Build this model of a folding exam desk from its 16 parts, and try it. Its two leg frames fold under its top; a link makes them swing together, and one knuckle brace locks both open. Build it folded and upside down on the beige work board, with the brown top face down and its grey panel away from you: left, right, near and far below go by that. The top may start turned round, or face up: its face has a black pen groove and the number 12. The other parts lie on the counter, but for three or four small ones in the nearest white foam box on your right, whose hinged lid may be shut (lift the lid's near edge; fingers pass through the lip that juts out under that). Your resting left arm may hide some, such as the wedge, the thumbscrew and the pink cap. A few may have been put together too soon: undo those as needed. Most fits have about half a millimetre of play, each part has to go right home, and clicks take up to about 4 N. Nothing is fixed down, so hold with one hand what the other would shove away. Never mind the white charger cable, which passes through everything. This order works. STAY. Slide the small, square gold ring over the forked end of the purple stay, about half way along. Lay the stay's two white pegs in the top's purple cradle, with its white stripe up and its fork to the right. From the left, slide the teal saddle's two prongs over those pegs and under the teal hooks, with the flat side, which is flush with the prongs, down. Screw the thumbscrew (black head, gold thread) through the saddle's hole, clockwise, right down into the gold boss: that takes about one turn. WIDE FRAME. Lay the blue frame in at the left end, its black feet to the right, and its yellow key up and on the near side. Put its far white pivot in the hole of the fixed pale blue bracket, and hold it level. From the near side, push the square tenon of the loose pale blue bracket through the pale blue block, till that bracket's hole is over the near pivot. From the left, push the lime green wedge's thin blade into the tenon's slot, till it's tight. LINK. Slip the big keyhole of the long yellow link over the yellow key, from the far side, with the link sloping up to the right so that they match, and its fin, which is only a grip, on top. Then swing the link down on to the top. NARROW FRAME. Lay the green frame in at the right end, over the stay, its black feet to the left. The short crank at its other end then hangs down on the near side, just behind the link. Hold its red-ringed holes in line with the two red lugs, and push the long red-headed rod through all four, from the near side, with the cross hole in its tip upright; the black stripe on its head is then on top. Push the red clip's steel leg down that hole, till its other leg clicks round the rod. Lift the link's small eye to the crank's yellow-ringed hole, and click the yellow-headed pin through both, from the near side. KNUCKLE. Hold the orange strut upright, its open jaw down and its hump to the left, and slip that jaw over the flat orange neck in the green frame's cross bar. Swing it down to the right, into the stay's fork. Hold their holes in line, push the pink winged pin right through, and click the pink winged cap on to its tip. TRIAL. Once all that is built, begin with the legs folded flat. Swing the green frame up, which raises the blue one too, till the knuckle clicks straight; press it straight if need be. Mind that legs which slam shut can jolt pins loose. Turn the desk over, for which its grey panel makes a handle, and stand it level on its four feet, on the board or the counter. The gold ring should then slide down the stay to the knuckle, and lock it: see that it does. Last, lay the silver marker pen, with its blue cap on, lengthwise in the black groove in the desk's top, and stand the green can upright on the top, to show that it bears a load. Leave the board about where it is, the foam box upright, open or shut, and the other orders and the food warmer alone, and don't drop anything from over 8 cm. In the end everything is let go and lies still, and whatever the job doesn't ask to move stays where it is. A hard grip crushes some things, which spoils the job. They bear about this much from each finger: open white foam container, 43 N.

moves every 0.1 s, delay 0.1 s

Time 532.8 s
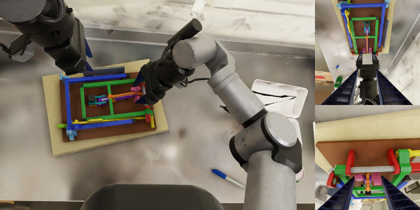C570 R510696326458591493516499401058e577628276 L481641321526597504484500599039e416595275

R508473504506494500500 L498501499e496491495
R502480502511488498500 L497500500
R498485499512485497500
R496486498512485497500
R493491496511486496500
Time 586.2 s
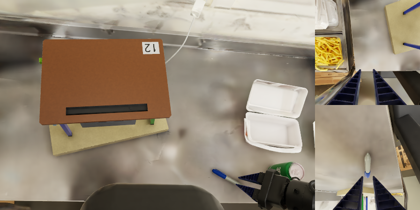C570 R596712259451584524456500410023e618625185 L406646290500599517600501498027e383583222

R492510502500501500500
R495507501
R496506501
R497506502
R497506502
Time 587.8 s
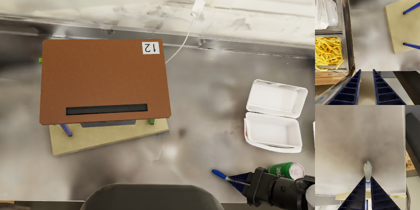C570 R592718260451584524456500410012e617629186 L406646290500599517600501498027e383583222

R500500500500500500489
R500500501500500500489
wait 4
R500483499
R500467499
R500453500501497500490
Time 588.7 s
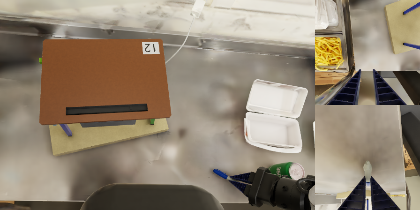C570 R592712260451584524455500411012e618625185 L406646290500599517600501498027e383583222

R500446499500495500490
R500442501501495500490
R500442501501495500490
R500443500501495500490
R500443500501495500490
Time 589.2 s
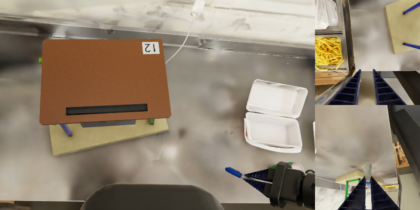C570 R591683260448583520462499407012e619613183 L406646290500599517600501498027e383583222

R500443501501495500490
R501443501501495500490
R501443503501496500490
R500444505501496500490
R493449516501495500490
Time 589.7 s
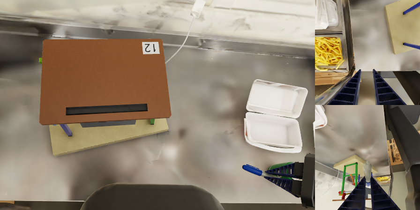C570 R591653260445582516470499405012e621605188 L406646290500599517600501498027e383583222

R488454528501495500490
R485470531501496500490
R485484531501497500490
R484490531501497500490
R490494520
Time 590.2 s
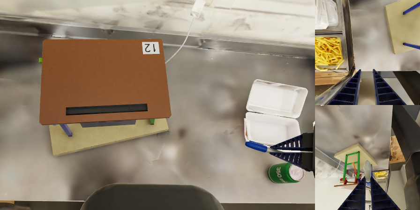C570 R583639276444582513478500403012e624595204 L406646290500599517600501498027e383583222

R490496519500498500490
R486497527
R483497532500497501490
R490499521
R490499521500499500490
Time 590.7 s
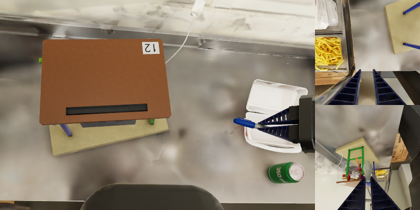C570 R577637289443581511481500402012e622588218 L406646290500599517600501498027e383583222

R486497528500498500490
R483497532500497500490
R491500521
R490500520500499500490
R485499526500498501490
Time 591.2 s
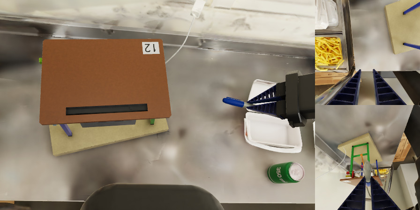C570 R570636302442581508485500401012e617582231 L406646290500599517600501498027e383583222

R481498531500497500490
R490500521
R483500515501498500490
R474499515501497501490
R467499516500497501490
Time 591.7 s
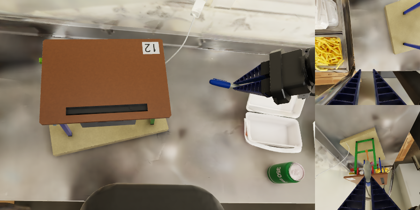C570 R561635311441581506490500401012e612579242 L406646290500599517600501498027e383583222

R481500511
R479501502500498500490
R470501498500497500490
R462501495500496501490
R476500496
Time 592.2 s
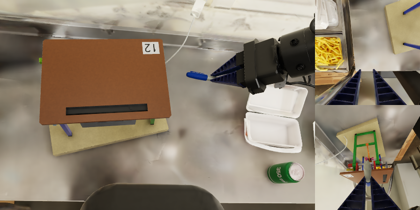C570 R547636314440580504493500400012e607577248 L406646290500599517600501498027e383583222

R477501492500497500490
R470501490500497500490
R464502486500496500490
R476502490
R476502490501497500490
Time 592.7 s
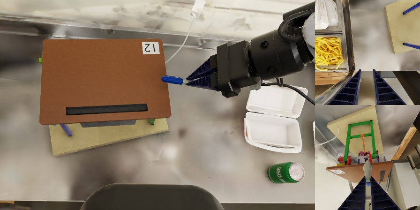C570 R533637310440580502497500400012e604575250 L406646290500599517600501498027e383583222

R470502489501497500490
R465502486500496500490
R477501490
R477501490500497501490
R470502489500497501490
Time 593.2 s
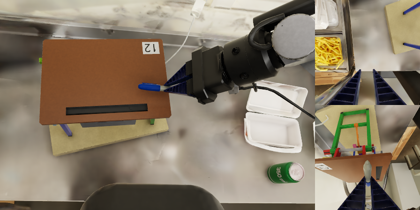C570 R519638306439580499501500400012e600573253 L406646290500599517600501498027e383583222

R464503486500496501490
R476501490
R477501490500498500490
R470501489500497500490
R466502486500496500490e486500511
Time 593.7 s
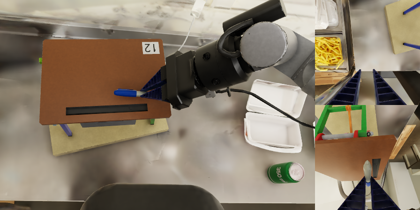C570 R506638301439579497505500400012e596571256 L406646290500599517600501498027e383583222

R477501490e492502508
R481502491500498501490
R482502492
R483502492500498500490
R486500494
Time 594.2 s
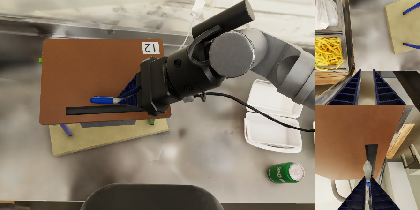C570 R494639298439579495508500400012e590571260 L406646290500599517600501498027e383583222

R488500495500498500490
R490500496
R492500497
R493499498
R492500497
